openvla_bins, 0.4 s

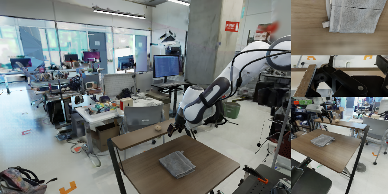R 181 235 982, -23 83 51, -80 14 -59, 88. Camera 676, 0 -96 -28

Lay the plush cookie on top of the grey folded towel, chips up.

110 107 153 133 127 129 254
